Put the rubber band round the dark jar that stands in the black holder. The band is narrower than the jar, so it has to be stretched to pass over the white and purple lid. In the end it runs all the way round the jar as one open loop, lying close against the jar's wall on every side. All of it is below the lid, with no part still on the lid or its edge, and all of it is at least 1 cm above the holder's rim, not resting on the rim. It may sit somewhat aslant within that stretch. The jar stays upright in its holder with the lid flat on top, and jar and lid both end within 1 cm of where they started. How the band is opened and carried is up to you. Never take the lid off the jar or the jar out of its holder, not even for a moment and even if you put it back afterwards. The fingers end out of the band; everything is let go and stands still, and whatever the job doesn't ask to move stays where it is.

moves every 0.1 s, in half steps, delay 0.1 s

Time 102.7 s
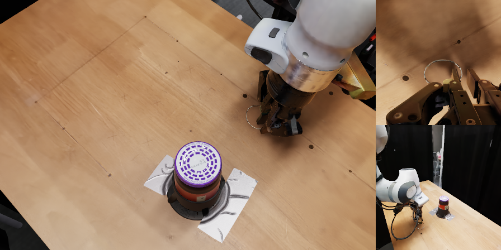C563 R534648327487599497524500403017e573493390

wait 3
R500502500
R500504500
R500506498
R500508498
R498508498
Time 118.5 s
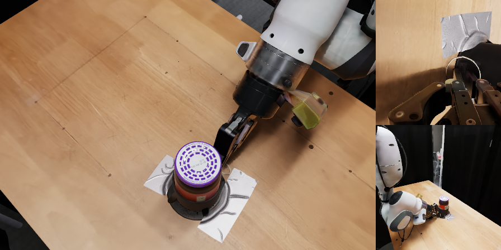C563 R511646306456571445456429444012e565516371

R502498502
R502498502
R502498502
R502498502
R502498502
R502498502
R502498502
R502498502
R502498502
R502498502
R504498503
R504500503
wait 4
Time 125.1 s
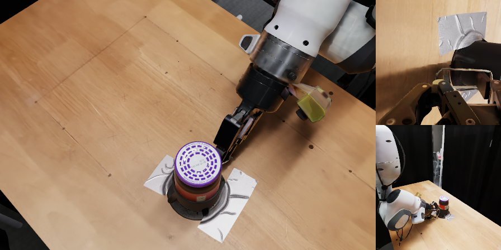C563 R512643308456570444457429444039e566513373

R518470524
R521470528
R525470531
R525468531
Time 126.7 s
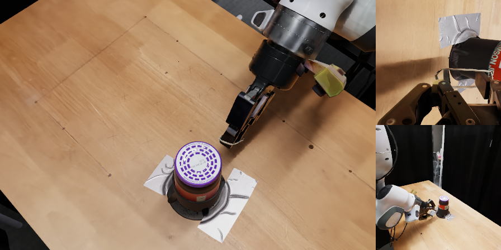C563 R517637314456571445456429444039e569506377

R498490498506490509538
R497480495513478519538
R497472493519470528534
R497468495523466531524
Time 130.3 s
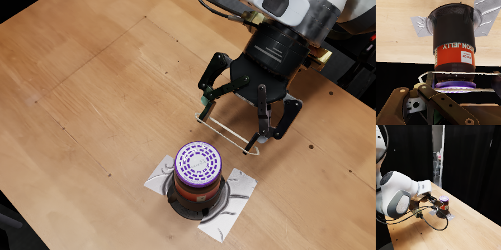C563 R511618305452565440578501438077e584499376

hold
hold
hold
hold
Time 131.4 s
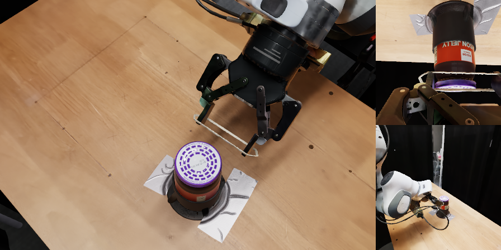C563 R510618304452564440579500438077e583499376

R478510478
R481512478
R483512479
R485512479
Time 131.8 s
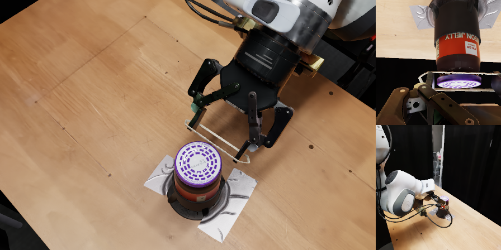C563 R507617301452564440578501438077e582500375

R485512479
R485512479
R484512477503502494500
R484510475505502493500
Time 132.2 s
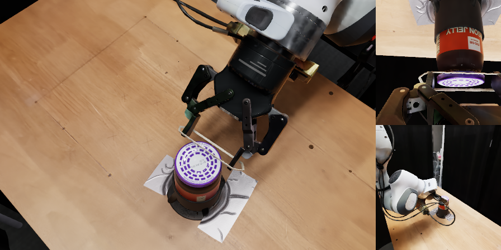C563 R504617299452564440579502438077e581501375

R483508473506502491500e480498511
R483506473506502489500e479496515
R481502470506502489500
R477498469508502489500
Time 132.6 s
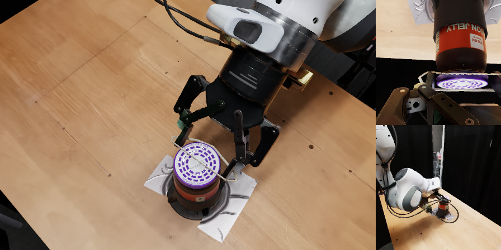C563 R502618295454567442579501439077e579501376

R477496468508502489500
R478494464508504489500
R476494463506504489500
R476494463506504489500
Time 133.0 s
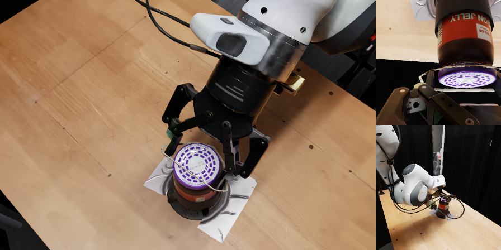C563 R499619292456571445579502439077e576501378

R479494468504504491500
R481494472501506492500
R483494473501506494500
R486496473501504494500
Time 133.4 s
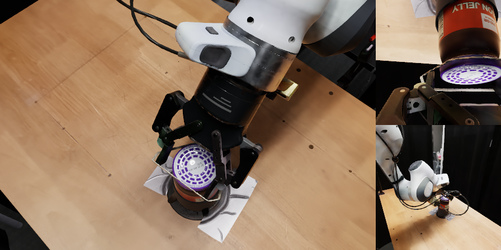C563 R496618289459575448580502439077e573501380

R485494471501504494500
R481494470501504494500
R479494470499506496500
R483492473498506498500
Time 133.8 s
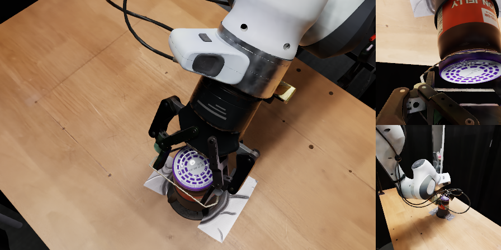C563 R495619287461577450580502440077e571501381

R486494475496506497500
R488494476496504497500
R488494478496504497500
R488494478496506499500
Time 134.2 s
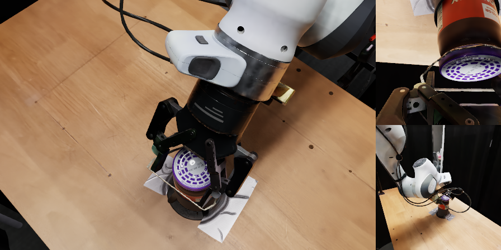C563 R495619287461577450580501440077e570501382

R487494479496506499500
R488494478496506499500
R488494478496506499500
R490498478501506496506
R489504480505506493506
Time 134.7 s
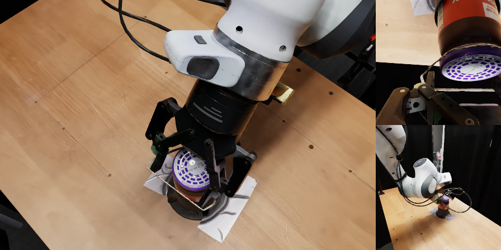C563 R495619287461578450580501440078e569501382

R490514478513504486500
R485524479520504481500
R485524483520504481500
R485526483517502483500
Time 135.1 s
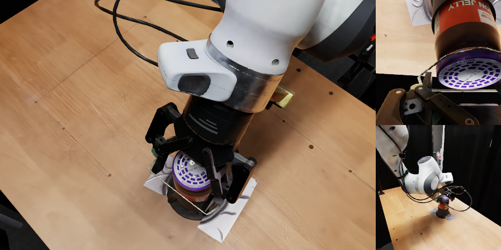C563 R495622287467585458579501439083e566501385

R491534484517502485500
R493542482515502484500
R500538490510502490500
R505534497503502492500
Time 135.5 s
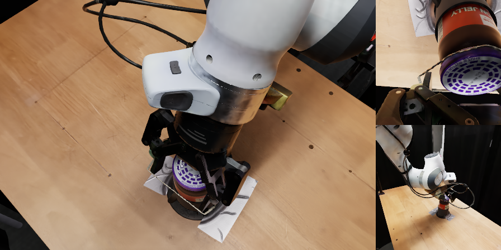C563 R495624288473591467579501439083e562502388

R511530506
R518528513
R524524523491502503500
R530518528484502507500
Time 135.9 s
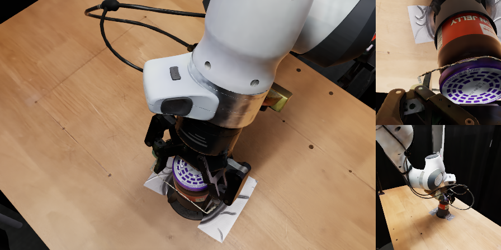C563 R497627289474591469579501439083e562502388

R532514536481502513500
R537512541479504515500
R541508542479506515500
R543504542479506513500
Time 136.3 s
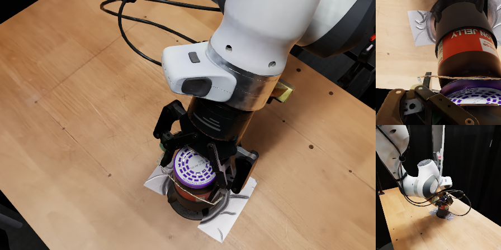C563 R499628292468586459580501440083e565501385

R543502542479506513500
R543502544480506511500
R539506544480508511500
R537510541482508509500
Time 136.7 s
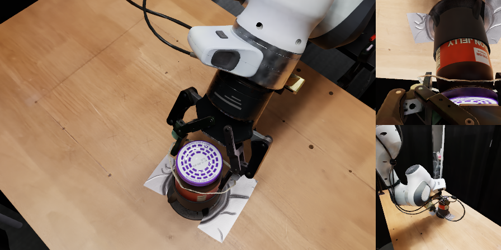C563 R502625296461577450580501440083e574501379

R535510543484506511500
R533510542486504512500
R533508544488502510500
R532506546490502510500
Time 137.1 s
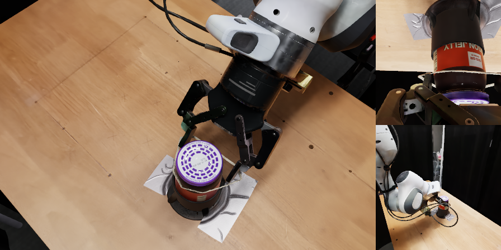C563 R504624297456569443579499438083e579503374

R530504548492502509500
R532502548495502507500e516502491
R524496539495502507500
R515490529497504506500
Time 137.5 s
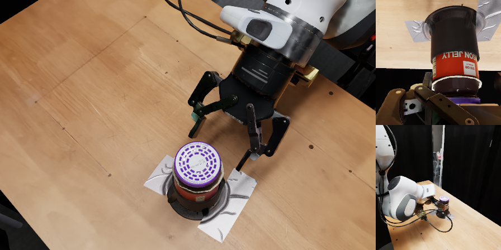C563 R508624302454565439579499439083e580505372

R514488523
R515486519
R514486515
R512486514
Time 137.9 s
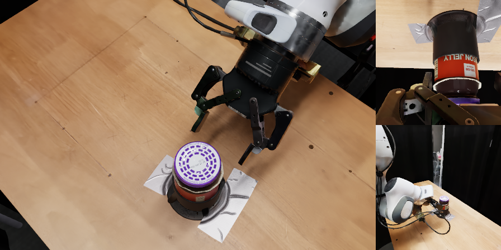C563 R509624304453564439579500439083e580505372

R510486514
R508488514
R508488514
R508490512
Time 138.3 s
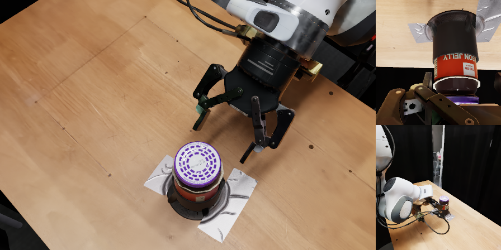C563 R509624304453564439579500438083e581504372

R505492509
R501496506
R497498504
hold
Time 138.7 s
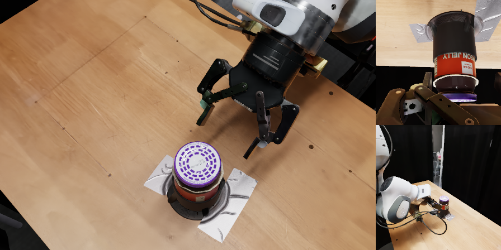C563 R511623306452563440578500438083e582503372

hold
hold
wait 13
R512486512505498495505
R524470527512498492505
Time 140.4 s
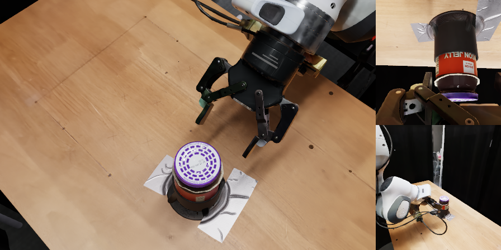C563 R510622306451563440578500437084e583502373

R535454541517498487500
R545442557522500481500
R553434566524500480500
R560432572524500478500
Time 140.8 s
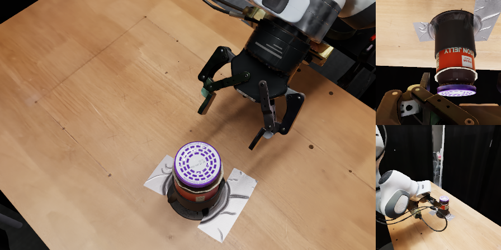C563 R512618308454568443578501438088e584496380

R553452558519498483500
R545472545513498486500
R532490534508498491500
R524504527507498493500
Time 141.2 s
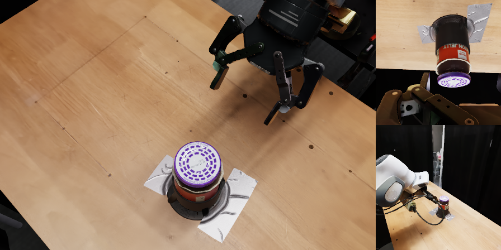C563 R516610313458574448578500438088e588485393

R517508521507500495500
R513506517507500495500
R512500512
R509496508
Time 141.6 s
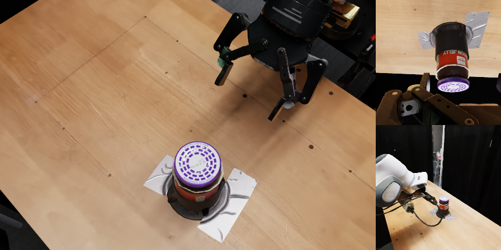C563 R518611316459576449578500438088e588484395

R505496505
R502498502
hold
hold
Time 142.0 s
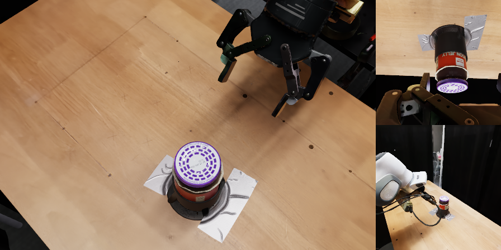C563 R519610317460577450578500438088e589483397

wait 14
R496498497
R498498498
hold
hold
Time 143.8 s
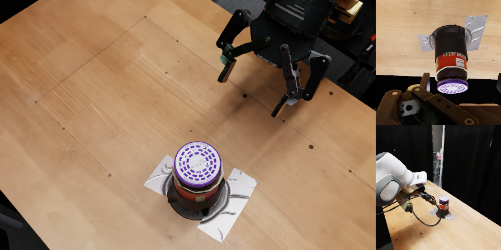C563 R519610317460577450578500438088e589483396

hold
hold
hold
hold
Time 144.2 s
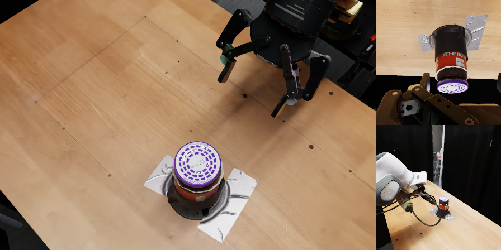C563 R519610316460577450578500438088e589483396

hold
hold
hold
hold
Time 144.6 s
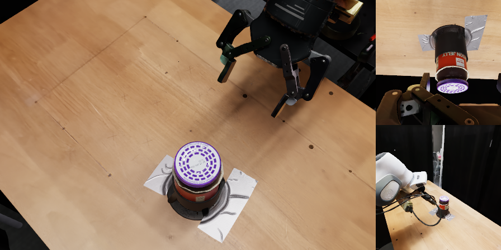C563 R519610316460577450578500438088e589483396

hold
hold
hold
hold
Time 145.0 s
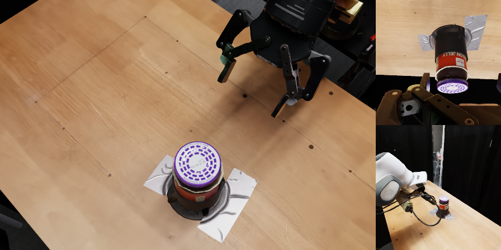C563 R519610316460577450578500438088e589483396

done
